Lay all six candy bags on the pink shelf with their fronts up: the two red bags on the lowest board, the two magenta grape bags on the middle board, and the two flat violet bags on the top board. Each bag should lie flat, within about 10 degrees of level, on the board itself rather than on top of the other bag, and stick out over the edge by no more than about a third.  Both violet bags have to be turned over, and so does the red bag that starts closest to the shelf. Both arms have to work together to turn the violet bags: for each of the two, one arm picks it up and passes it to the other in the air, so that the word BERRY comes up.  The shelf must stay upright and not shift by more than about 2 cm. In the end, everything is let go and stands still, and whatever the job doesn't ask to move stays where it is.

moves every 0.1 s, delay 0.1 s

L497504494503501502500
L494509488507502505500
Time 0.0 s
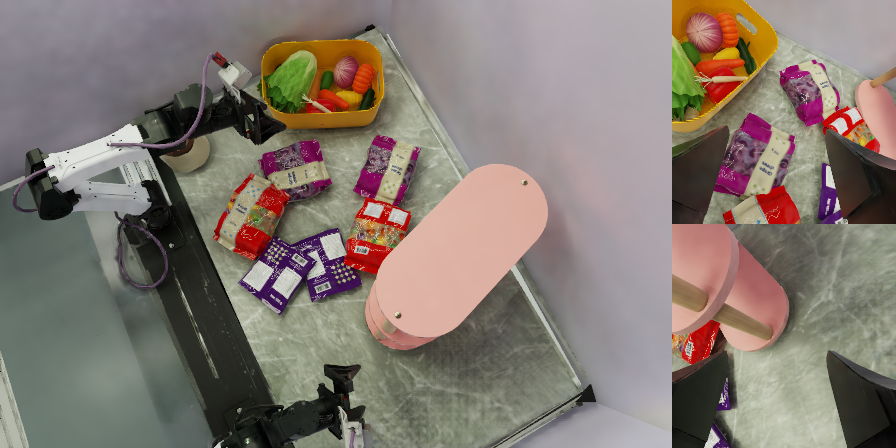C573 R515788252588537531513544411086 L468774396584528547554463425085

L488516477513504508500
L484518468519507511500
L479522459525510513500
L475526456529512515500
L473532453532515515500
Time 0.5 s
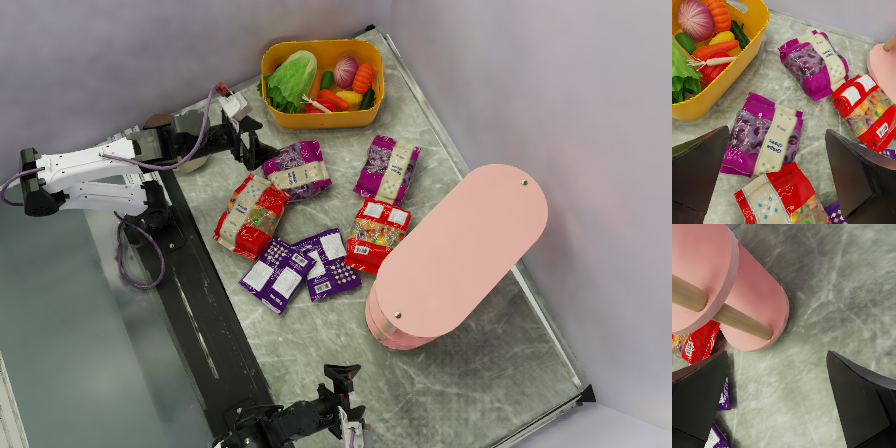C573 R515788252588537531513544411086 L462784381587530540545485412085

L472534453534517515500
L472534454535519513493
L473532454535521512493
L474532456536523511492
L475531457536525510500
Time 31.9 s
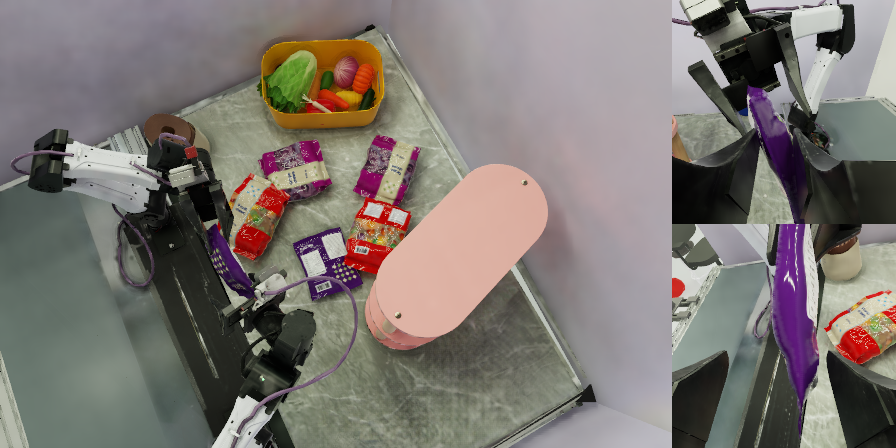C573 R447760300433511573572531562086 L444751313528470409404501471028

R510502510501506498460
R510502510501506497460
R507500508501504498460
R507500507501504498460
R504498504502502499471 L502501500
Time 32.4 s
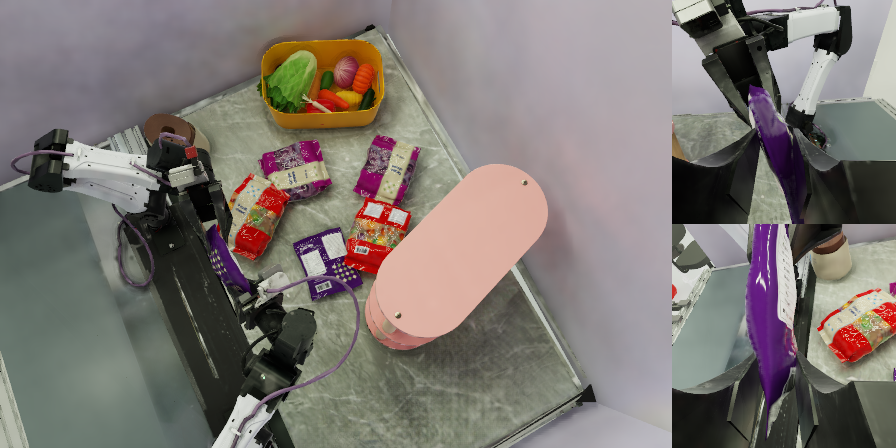C573 R449761302436513576575531558025 L444751313527470409404500472027

R503498503502502499480 L502501501
R503498503502502499480 L502501501
R503498503502502499480 L502501501
R503497503 L502501501
R503497503 L502501501
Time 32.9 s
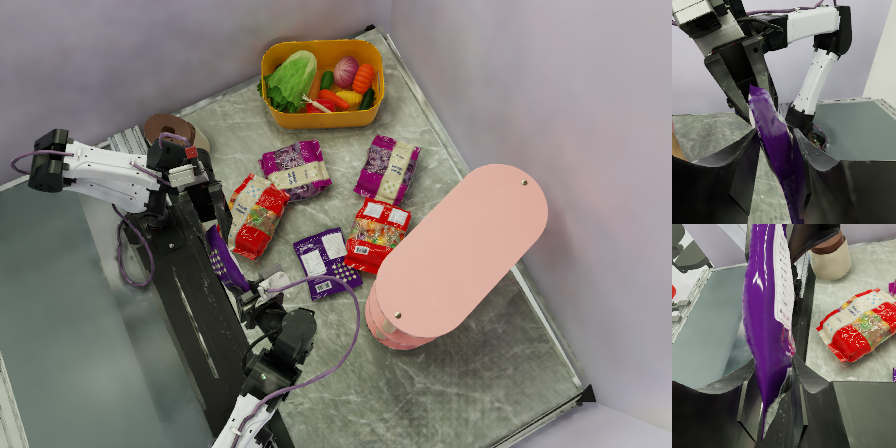C573 R449761302436513576575531558021 L444751313527470409404500472027

R503497503 L502501501
R503497503 L502501501
R503497503 L502501501
R503497503
R502497503
R502497503
R502497503
R502497502 L501501500500500500540
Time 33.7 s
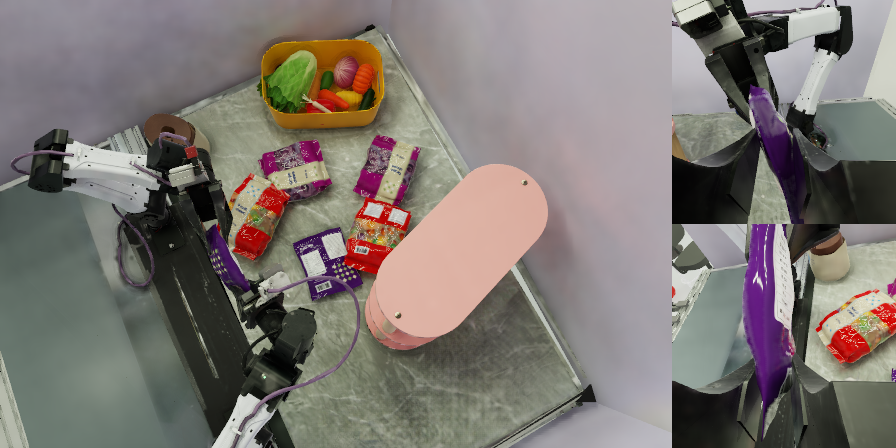C573 R449761302436512576575530558021 L444751313527470409404500471027

R502497502 L501501500500500500540
R502498502 L501501499500500501540
R502498502 L497502498500502502523
R502498502502501497490 L496503498501503503518
R502498503502501497490 L494503497501504503512
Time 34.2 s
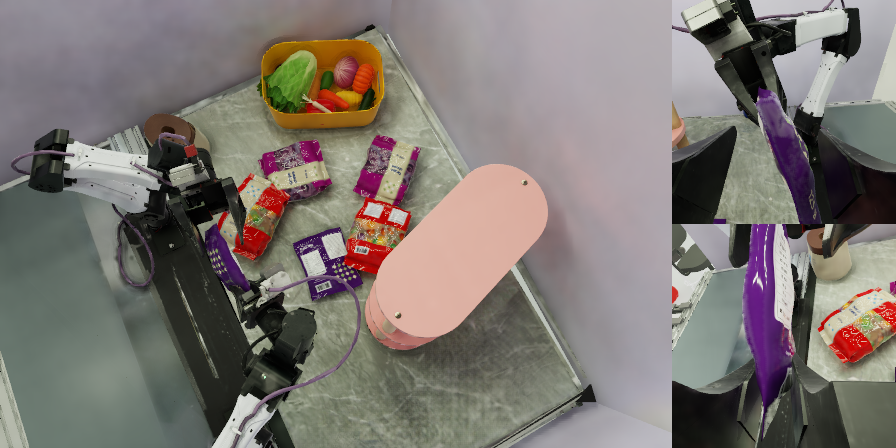C573 R449761302436512576575532558021 L446750314530468410405503468078

R502497503502501497490 L494503497501504503500
R502497502502501497490 L494503497501504503500
R502497502502501497490 L494503497501504504500
R502497502502501497490 L489499505501499504500
R502497503502501497490 L485495514501494504500
R502497503502501497490 L476488524500488504500
R502497502502501497490 L470486528500484504500
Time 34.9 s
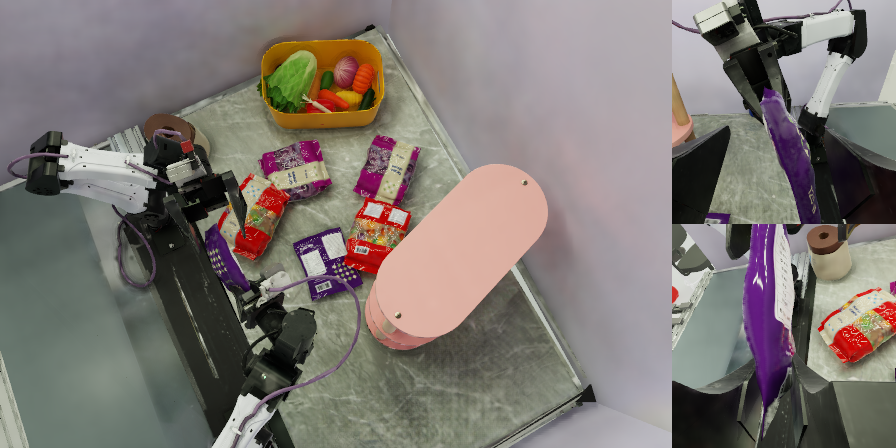C573 R449761302436512576575532558021 L445748317535468412408504462084

R502497502502501497490 L477495519499489507500
R507495504500505499490 L480500518499490510500
R512492505497509501490 L481501519498490512500
R512491505497510502490 L486503518497491513500
R518486506495515504490 L477499514497493512500
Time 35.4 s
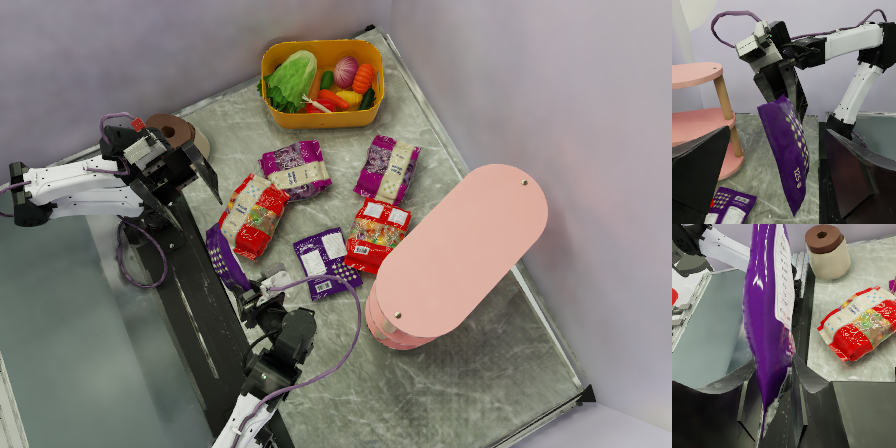C573 R450761303438513578576535554021 L437740331558465426424508436084

R523481508493519506490 L471498507498497511500
R528475509492523508490 L478502502498501511500
R532472509492525510490 L483505496499505510500
R533474509492526512490 L486509486500510509500
R534476509491527513490 L490511487500510509500
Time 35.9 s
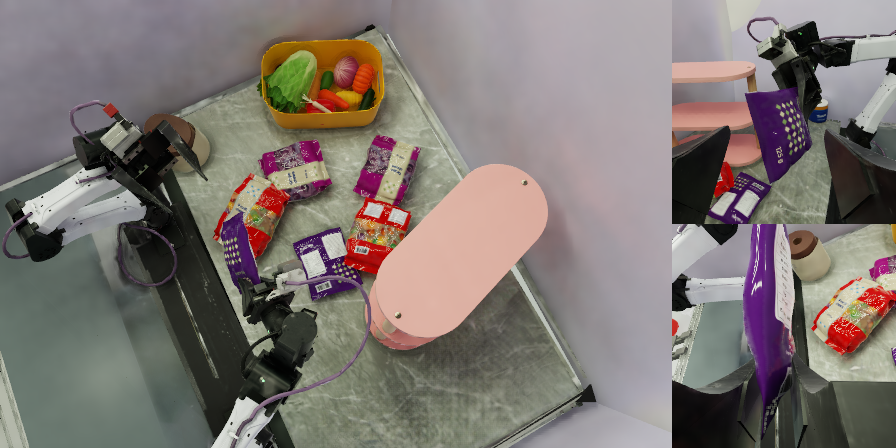C573 R456756305452515586580547537021 L432736335565464433431507428084

R534477510492527514490 L494512491499508510500
R535477510493528514490 L495512492499507510500
R536478511494528515490 L496513493499507510500
R537479510494528515490 L497513493499507509500
R538477510496528515490 L497512494499506509500
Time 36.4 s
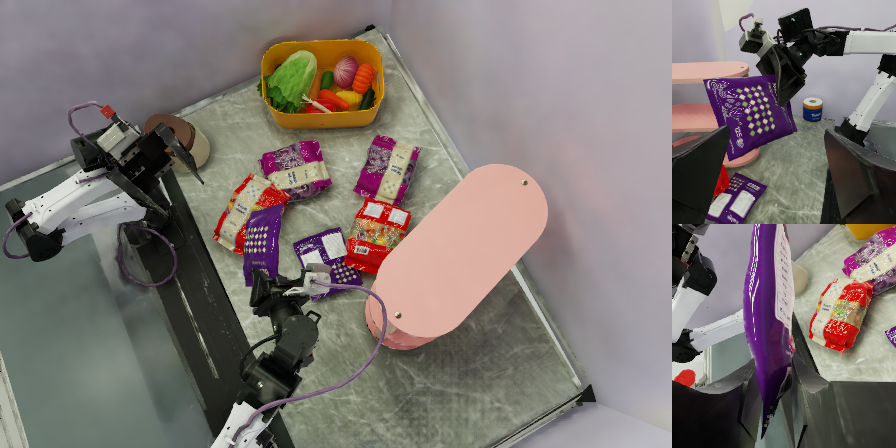C573 R465751308474519595577564509021 L430736334564464432429507430084

R538476509497528515490 L497513494499506509500
R538476508499529515490 L497513494499506509500
R538475507500529515490 L497513494499506509500
R539474507501529515490 L498513494499506510500
R539472507502529515490 L498513494499506510500
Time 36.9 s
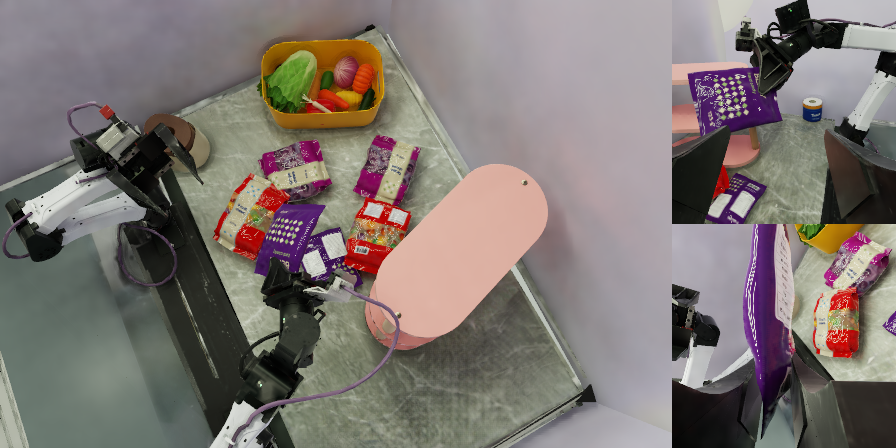C573 R475746311497522597561578484021 L430736334564464432429507430084

R540472507503528515490 L498513494499506510500
R540472506504528515490 L497512494499506509500
R540471505506528514490 L497512494500506509500
R541470504507529514490 L497512494500506508500
R542469503508529513490 L497512494500506509500
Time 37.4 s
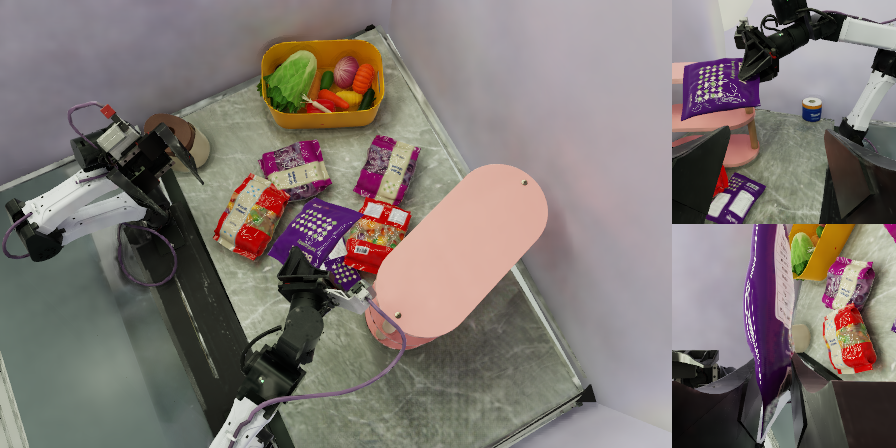C573 R487741314522525594534589468021 L430736334564464432429506430084

R542467503509529513490 L497512494500506509500
R543467502510528513490 L498513494499506509500
R543467501511528512490 L498512494499506509500
R544467500512528512490 L498512494499506509500
R544467500513529511490 L497512494499506509500
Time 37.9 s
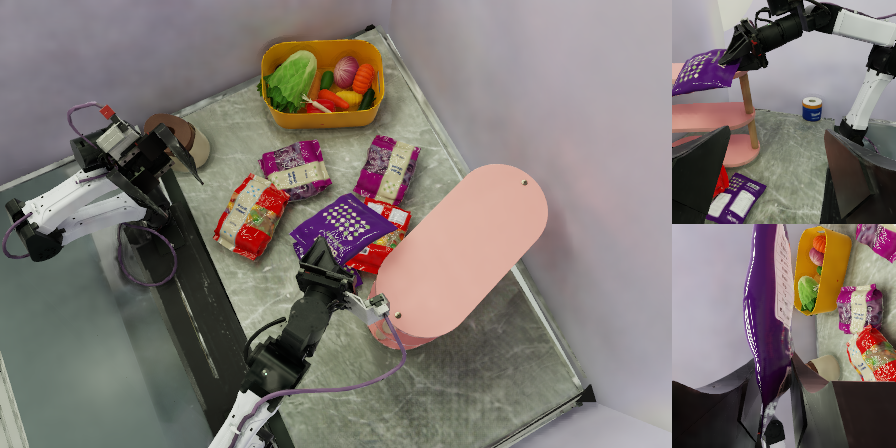C573 R500735316543526587507595468021 L430736334564465432429507430084

R549466500514529510490 L497512494499506509500
R554465500515529509490 L497512494499506509500
R544470498512522505490 L498512494499506509500
R545474500510517502490 L498512494499506509500
R548477500508512499490 L498512494499506509500
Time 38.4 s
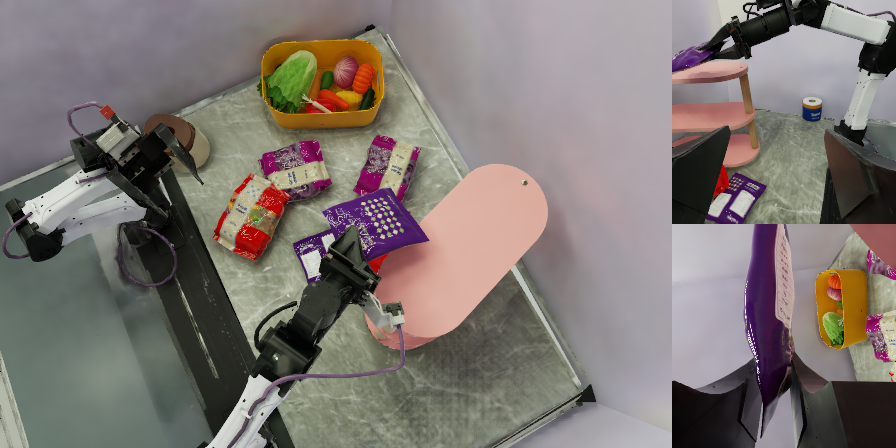C573 R513731318559526576486597478021 L430736334564465432429507430084

R548476502507510497490 L497512494499506509500
R551478504506507496490 L497512494499506509500
R548478507505504495490 L497512494499506509500
R539475506506502494490 L498512494499506509500
R540475507505501494490 L498512494499506509500
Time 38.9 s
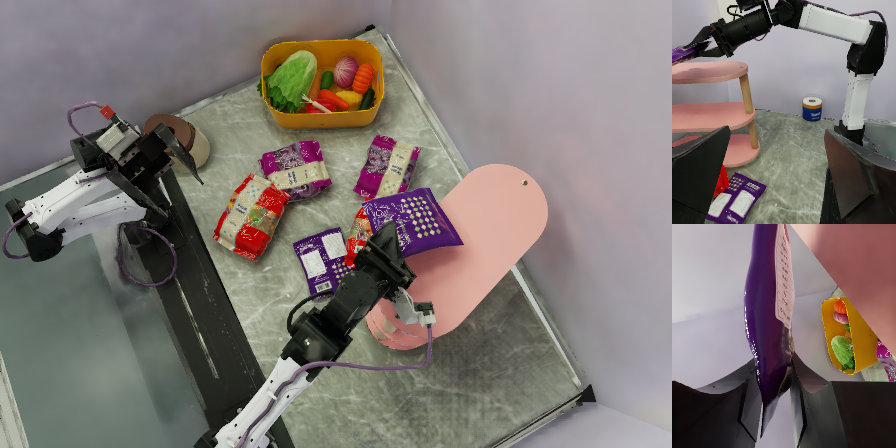C573 R530731320565527572482596481021 L430736334564465432429507430084

R540477507505501494490 L498512494499506509500
R533475506505501493490 L497512494499506509500
R537481505503501493490 L497512494499506509500
R538484505503501494490 L497512494499506509500
R543482506503500493490 L498512494499506509500
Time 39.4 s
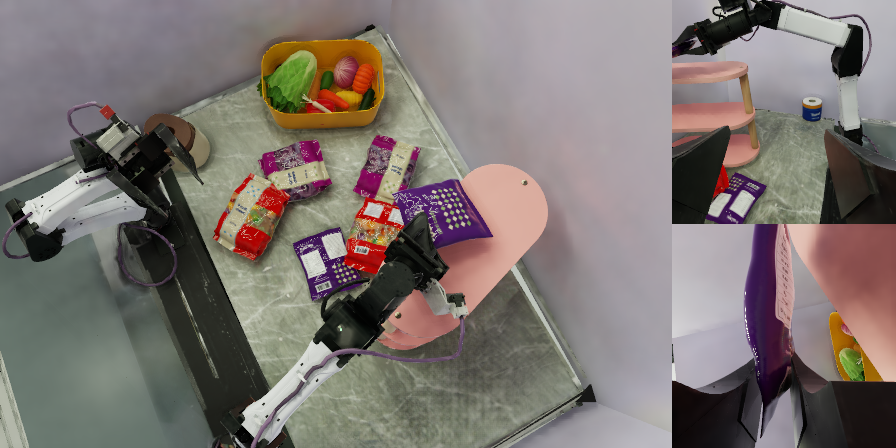C573 R543731324565526572481597483020 L430736334564465432429507430084

R545487505502501493490 L498512494499506509500
R540497504501501494490 L498512494499506509500
R533503503500500494490 L497512494499506509500
R520500500500500494490 L497512494499506509500
R515496498501500492490 L497512494499506509500
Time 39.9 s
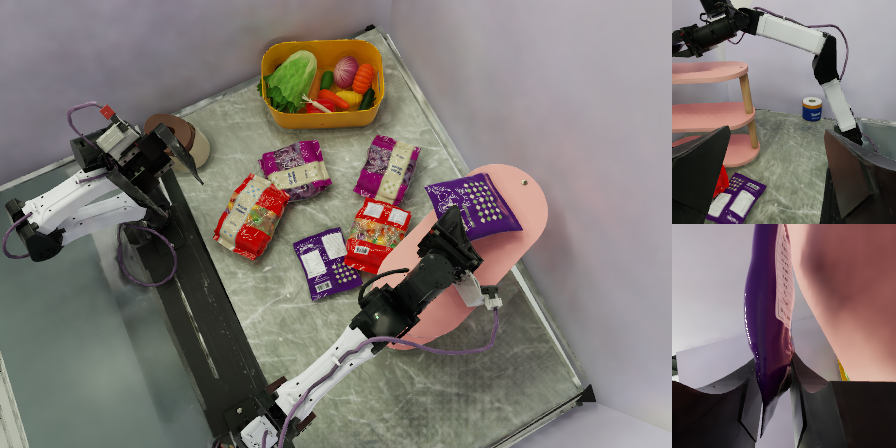C573 R559736327564527572478596483020 L430736334564465432429507430084

R512493497503500490490 L498512494499506509500
R511495497502501491490 L498512494499506509500
R510498495502501492490 L498512494499506509500
R507500492500502493490 L497512494499506509500
R506503490499502494490 L497512494499506509500
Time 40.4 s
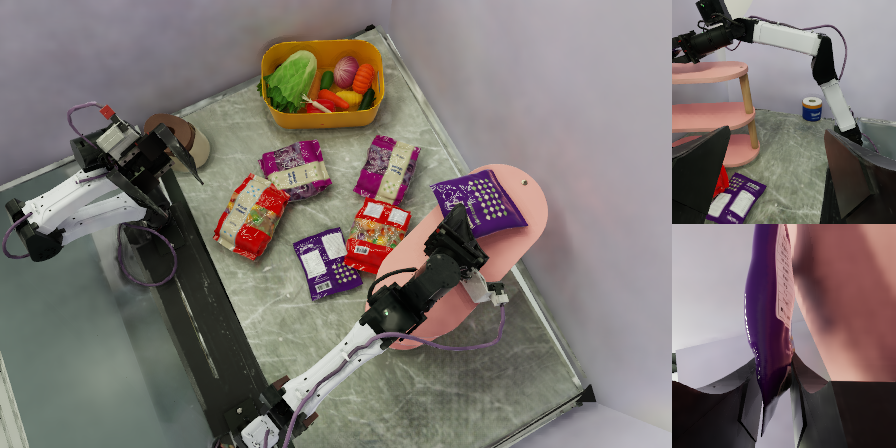C573 R561738329564521574483598487020 L430737334564465431429507430084

R505501490498503495490 L498511495499505508500
R505503490498503496490 L498510496499505508500
R505505490497503497490 L498510496499505507500
R505508490497503497490 L498510496499505507500
R505510490496503497490 L499510497499504507500
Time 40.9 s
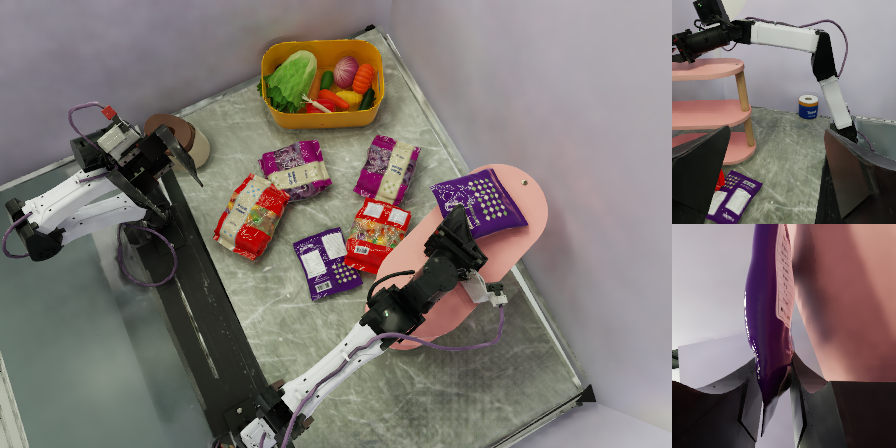C573 R561739329564519574485598488020 L430737333563466431428505431084

R505510490496503498490 L500510497499504507500
R505509490496503498490 L500510497499504507500
R505508490495503499490 L500510497499504507500
R506508490495503499490 L499510497499504507500
R506508490495503499490 L499510497499504507500
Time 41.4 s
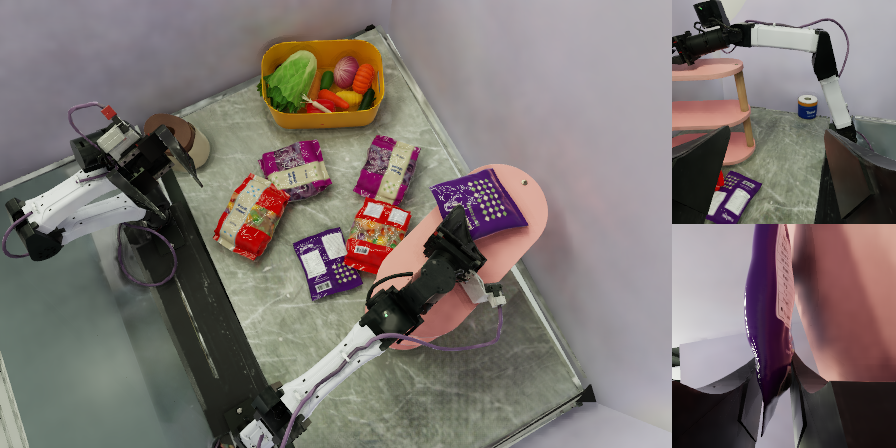C573 R561739329565517574486598490020 L429737333563466430427505431084

R505508490495503499490 L499510497499504506500
R506508490495503499490 L500510497499503507500
R505508490495503499490 L500510498499503507500
R506508490495503499490 L500510497499503506500
R505508490495503499490 L499509497500504506500
R505507490495503499490 L499509497500504506500
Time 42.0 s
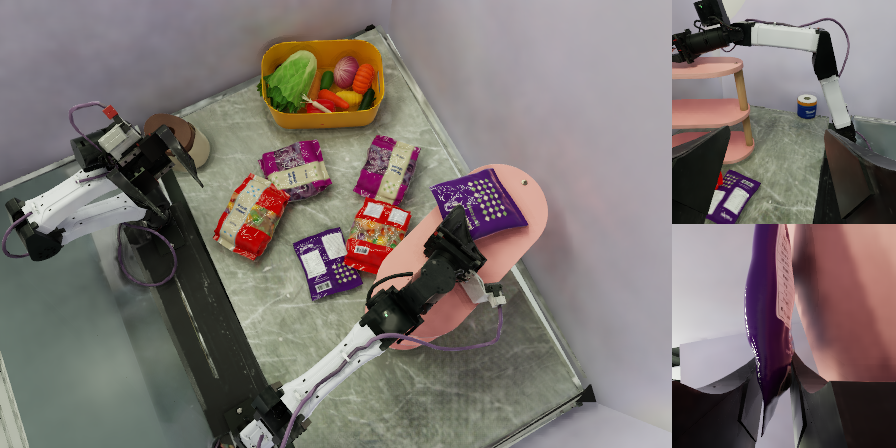C573 R561739329565517574486599490020 L430737333564466431427504431084

R505507490495503500490 L498508497500504505500
R505507490495503500490 L499509497499503506500
R505507490495503500490 L499509497499503506500
R505507490495503499490 L499509497499503506500
R505507490495503500490 L499509497500503505500
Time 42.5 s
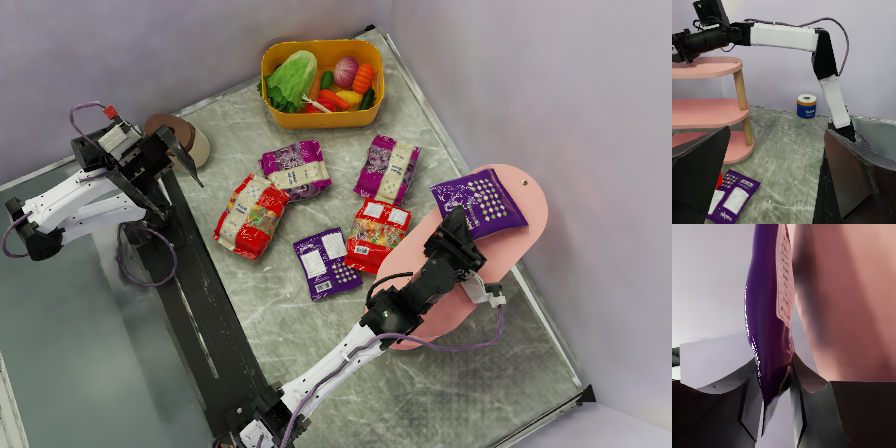C573 R561739329565517574486599490020 L430737333563466430427504432084

R505507490495503500490 L499508497500503505500
R505507490495503500490 L499508497500503505500
R505507490495503500490 L498508497500503505500
R505507490495503500490 L498508497500503505500
R505507490495503499490 L498508497500503505500
R504507491495502500490 L499508497500503505500
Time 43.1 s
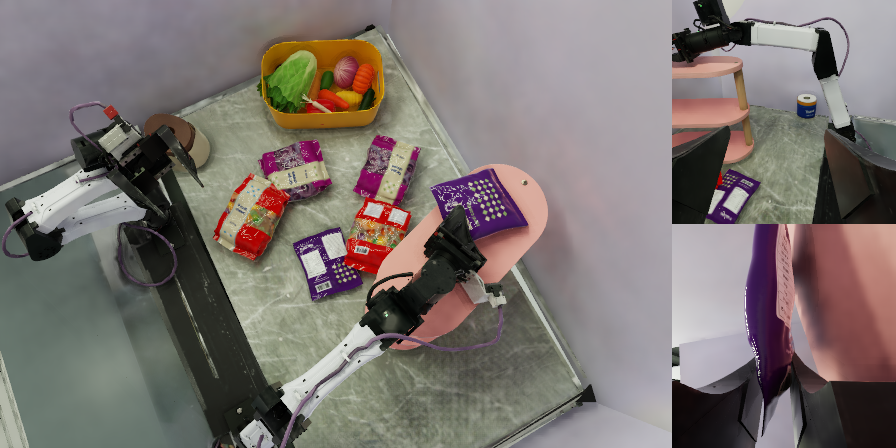C573 R561739329565517574487599489020 L430737333563466430427504432084

R504507492495502500490 L499508497500503505500
R503508494496502501490 L499508497500503505500
R503508496497502501490 L498508497500503505500
R503507496497502501490 L498508497500503505500
R503507496497502501490 L498508497500503505500
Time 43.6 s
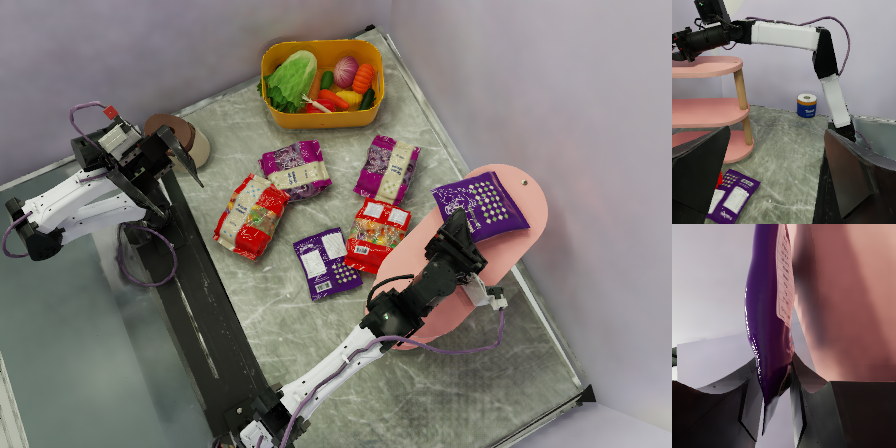C573 R561739328565517574487599488020 L430737333563467430427504432084

R503507496497502501490 L499507497499503505500
R503507496497502501490 L499507497499503505500
R503507496497502501490 L499507498499503505500
R503507496497502501490 L499506497499503504500
R503507496497502501490 L499506498499503504500
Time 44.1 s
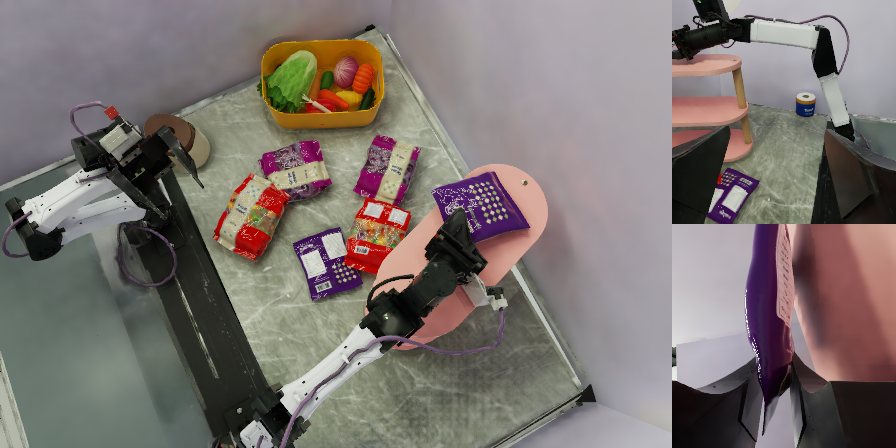C573 R561739328565517574488598488020 L430738333563467430427504432084

R502507497497502501490 L499507498499503504500
R502507498 L499506498499502504500
R502507499 L500507498499502504500
R503507499 L500507499499502505500
R503507499 L499507498499502504500
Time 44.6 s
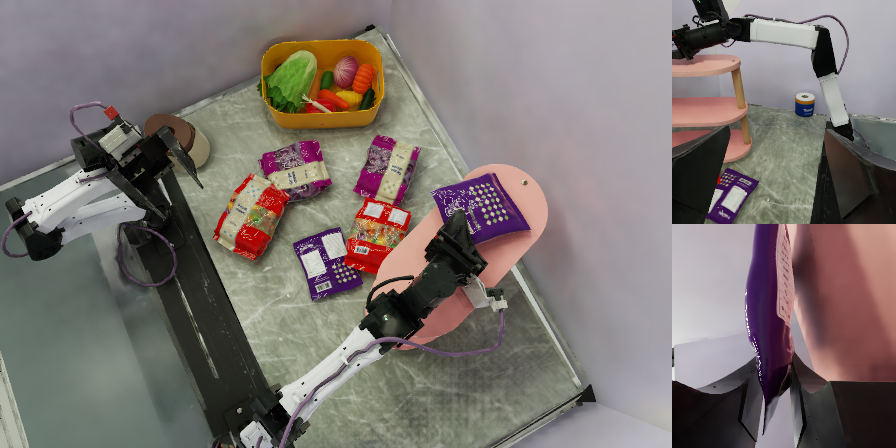C573 R561739327566518573488598487020 L429738333563467430426503432084

R503507499 L499506498500502504500
R503507499 L499506498500502504500
R502513500499501501540 L499506498500502504500
R503519499499501502540 L499506498500502504500
R503517500499501501540 L499506498500502504500
R503515503499500502516 L499506498500502504500
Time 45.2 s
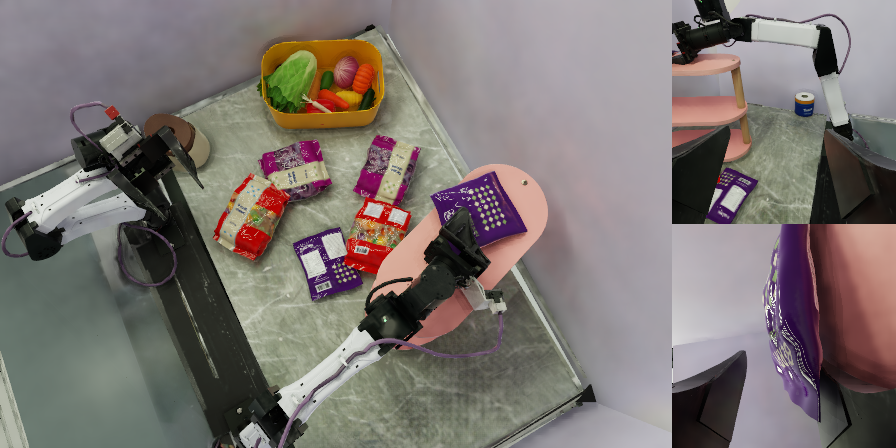C573 R561739326567517573489599487056 L430738333563467430426503432084

R504518506499500503511 L499506498500502503500
R504521507498500503507 L499506498500502503500
R497524501496500505500 L499505498500502503500
R490524494495500506500 L499505498500502503500
R481523487493499508500 L499505498499502503500
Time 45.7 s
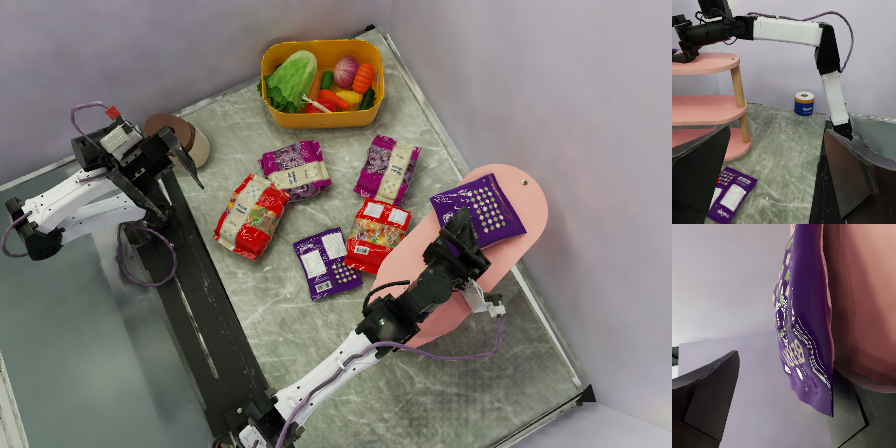C573 R560737324568515572490599489067 L429738333563468429426503433084

R475522484492498509500 L499505498499502503500
R470517482491498510500 L499505498499502503500
R467512481491498510500 L499505499499502503500
R465503486492496504500 L499505499499502503500
R464494491493494497500 L499505498499502503500
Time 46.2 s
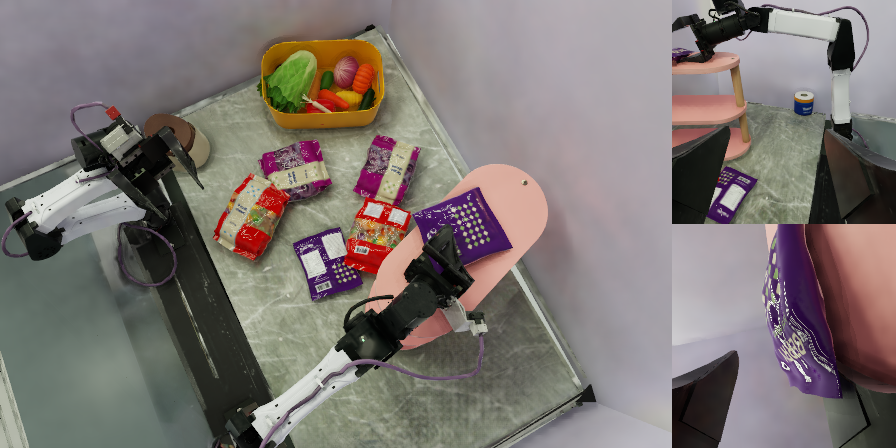C573 R550740315566528569482596479069 L429738333563468429426503433084

R458483499494489483500 L500505499499502503500
R454475505495485472500 L501505500499501503500
R446469509496482461500 L500505500499501503500
R441463512497479453500 L500505500499501503500
R440464510498478448500 L500505499499501503500
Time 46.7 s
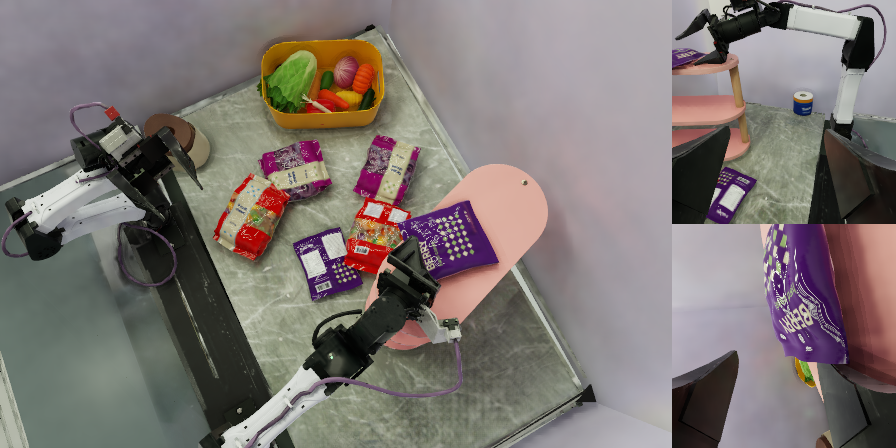C573 R536739311564524573502594466069 L429738332563468429426503433084

R440467507497478445500 L500505499499501503500
R440476503496477444500 L501505500499501503500
R439482500495476444500 L500505499
R442497497492475444500 L500505499
R446507495490474445500 L500505499
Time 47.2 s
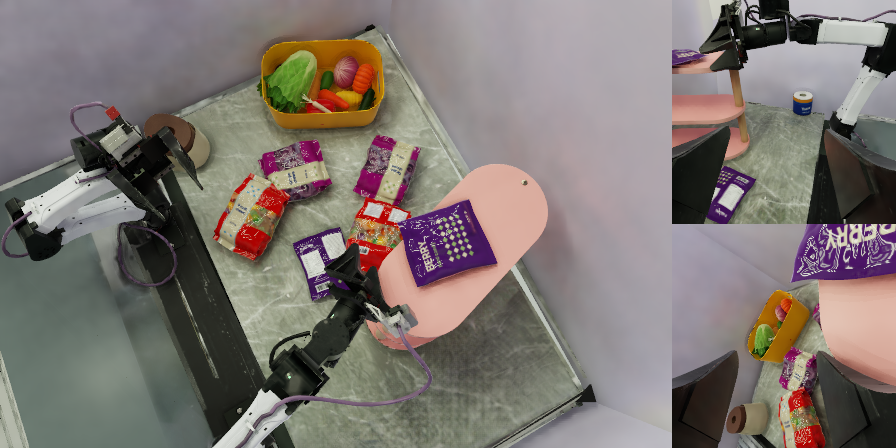C573 R511742309550508586561568459069 L429738333563468429426502433084

R457518497489476445500 L500505499
R465525499488477445500 L500504499
R475532502488478444500 L500504499
R481535504488479444500 L500504499
R486538506489479443500 L500504499
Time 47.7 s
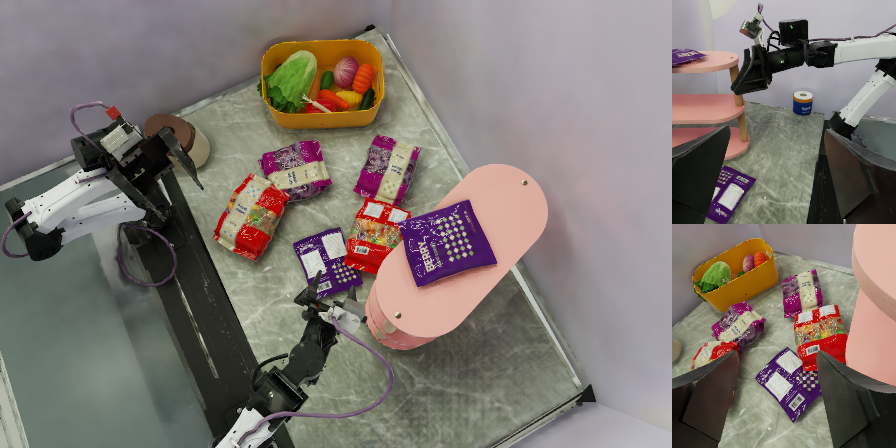C573 R500762304534511594591520465069 L429738333563468429426502433084

R488540507489478443500 L500504499
R489541507490477443500 L500504499
R490542506491476444500 L500504499
R492539505492476444500 L500504500
R495538505492476443500 L500504500
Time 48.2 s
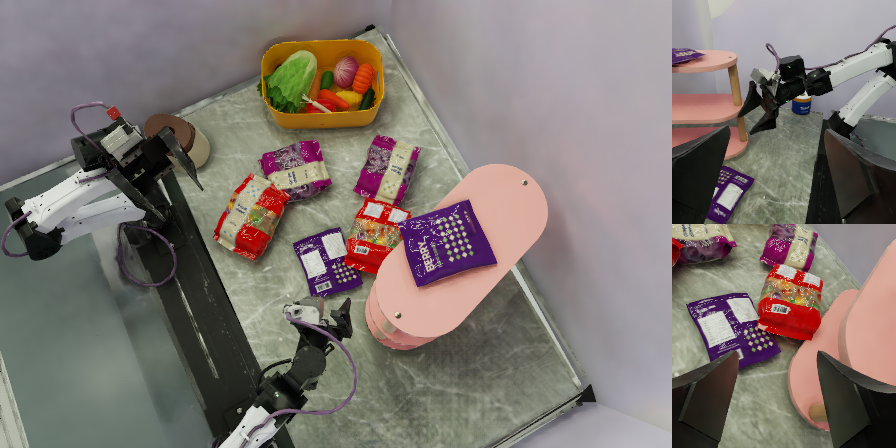C573 R496792300521524595592462490069 L429738332563468429426502433084

R498534506493475443500 L500503500
R500531506493475443500 L501503501
R501525507495474444500 L501503501
R500521508496473444500 L500503500
R498516512498473448500 L500503501
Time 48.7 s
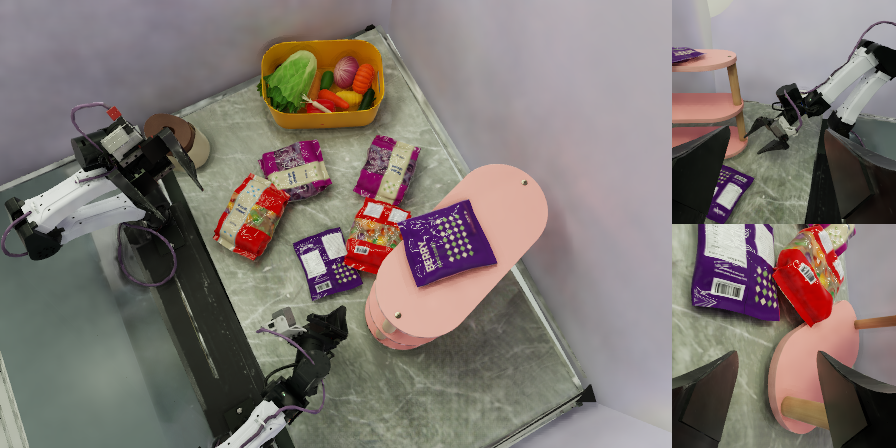C573 R496820295512540591552420529069 L429739332563469429425502433084

R497513515499474452500 L501503501
R497507520503478462500 L500503501
R498502522506483470500 L501503501
R498491522510487480500 L501503501
R498480520511491486500 L502503501
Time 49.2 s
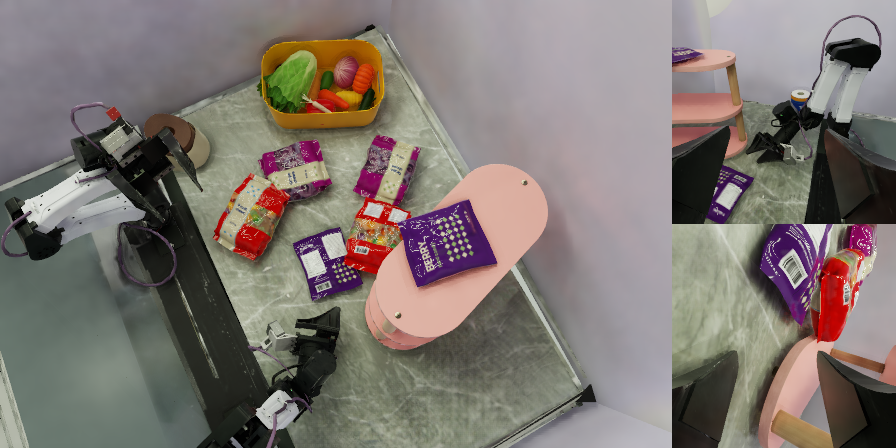C573 R497834295509548587515413546069 L429739332563469429425502434084

R497476517511493491500 L501503501
R495478515510494494500 L501503501
R495480514509494496500 L501502501
R494482513509495497500 L501502501
R494484512508495498500 L501502501
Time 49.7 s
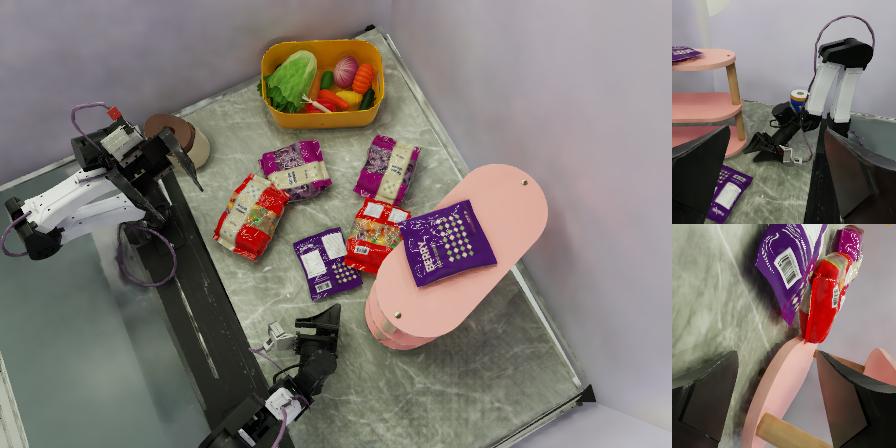C573 R498833296510545589506411544069 L429739332563469429425501434084

R494484512508495498500 L501502501
R493485512508495499500 L501502501
R493485512508495499500 L501502501
R493485512508495499500 L501502501
R493485512508495499500 L500502501
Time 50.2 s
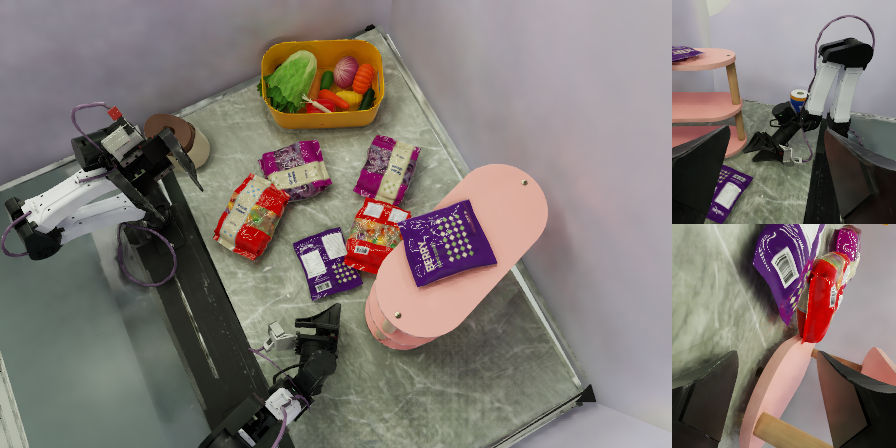C573 R498832296511544589506410544069 L429739332563469429425501434084

R493486512507495499500
R493487511507495500500
R494489509506496500500
R494489509506496500500
R494489509506496500500
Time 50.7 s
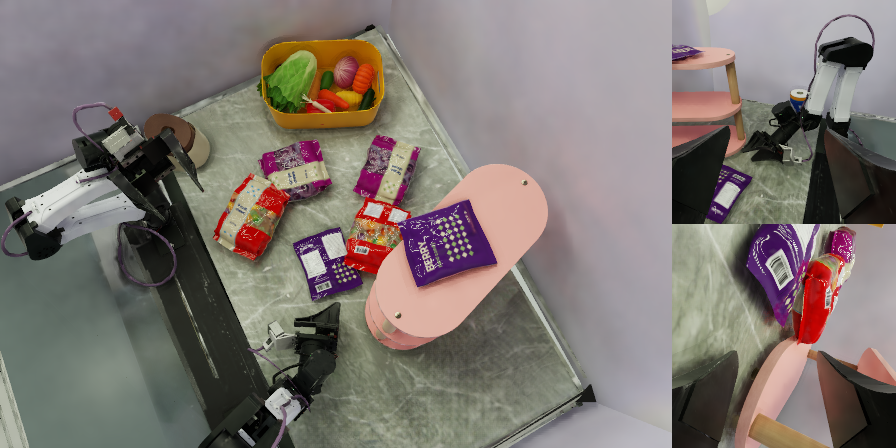C573 R498831297510543590504410543069 L429739332563469428425501434084

R494489509506496500500
R494489509506496500500
R495491508505496501500
R497493505504498501500
R499495503 L502500501
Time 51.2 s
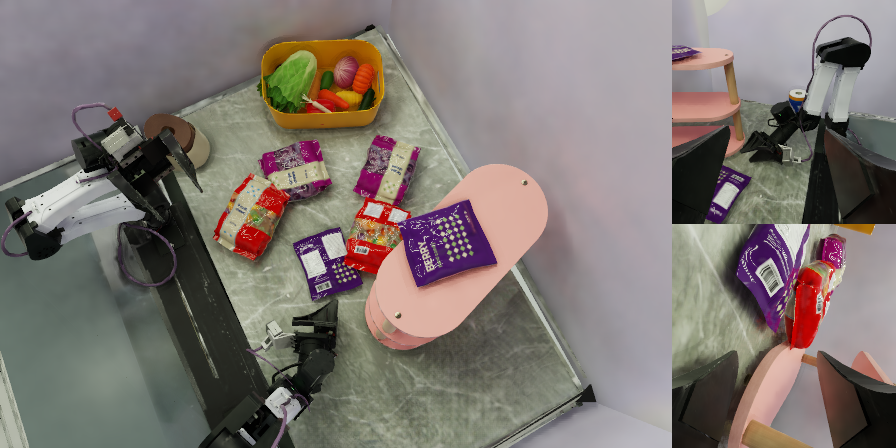C573 R496830299508540591503408540069 L429739332562469428425501434084

R501496502
R500498502
R500498502
hold
hold
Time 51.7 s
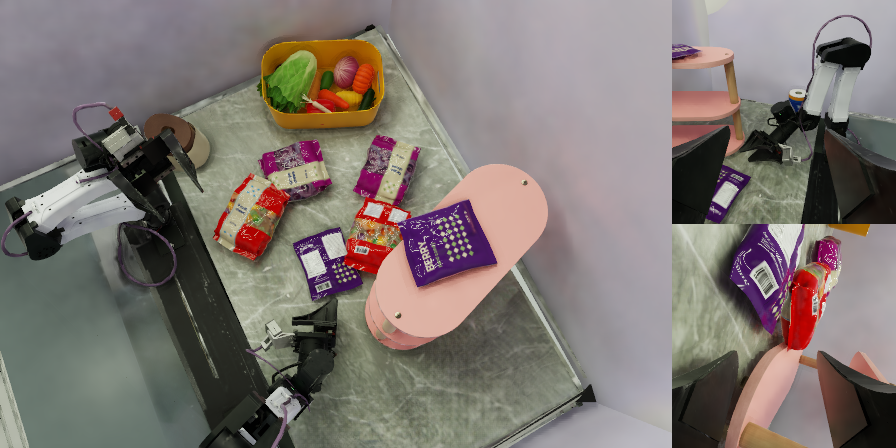C573 R496829299507539592503408539069 L429739332563469428425500434084

hold
hold
hold
L499498500
L499498500
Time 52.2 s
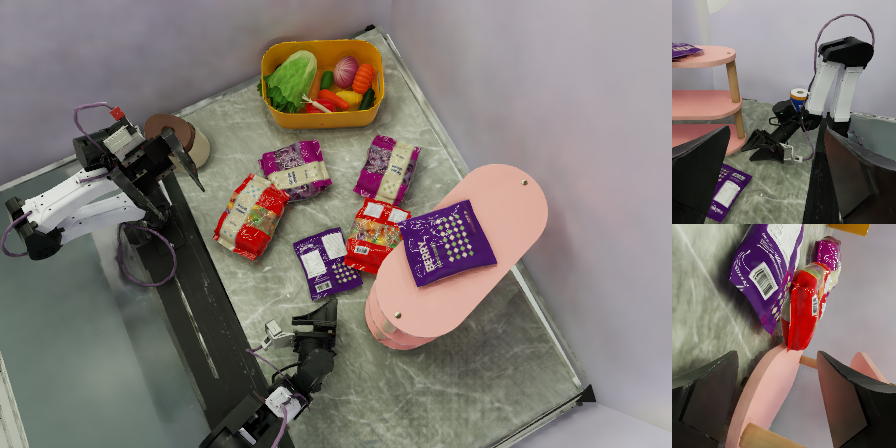C573 R496829299507538592503408538069 L429740332563469429425500434084

R498506507 L499498499
R495513513 L498498499
R495517520 L499499499
R500512523501504498500 L499498499
R509499527503506496500 L499499499
